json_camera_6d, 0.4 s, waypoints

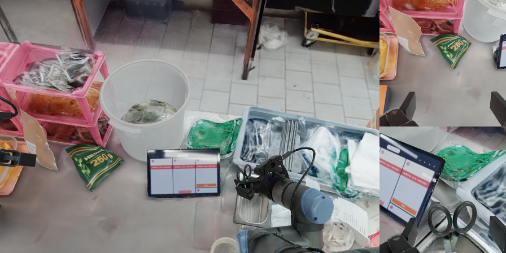R 181 154 1121, -43 -14 89, 83 -46 32, 84. L -405 76 819, 7 16 98, 99 8 -9, 88. Camera 1121, 0 -59 -81
{"right": {"position": [0.181, 0.154, 1.121], "rotation": [-0.366, -0.878, -0.310, 0.827, -0.459, 0.325], "gripper": 0.084}, "left": {"position": [-0.405, 0.076, 0.819], "rotation": [0.092, -0.984, 0.150, 0.993, 0.080, -0.086], "gripper": 0.088}}

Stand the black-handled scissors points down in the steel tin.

{"right": {"position": [0.198, 0.137, 1.054], "rotation": [-0.364, -0.878, -0.310, 0.825, -0.459, 0.330], "gripper": 0.087}, "left": {"position": [-0.405, 0.076, 0.819], "rotation": [0.092, -0.984, 0.149, 0.993, 0.080, -0.086], "gripper": 0.088}}
